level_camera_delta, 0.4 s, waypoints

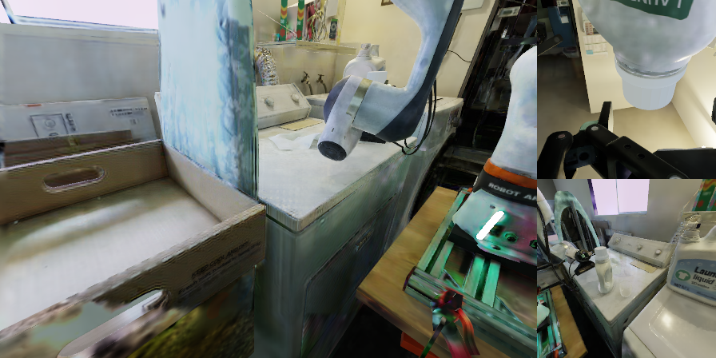R 318 48 734, 51 -37 78, -83 4 56, 88. Camera 247, 0 46 89, 100 1 0

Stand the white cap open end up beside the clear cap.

R538504546499500502499
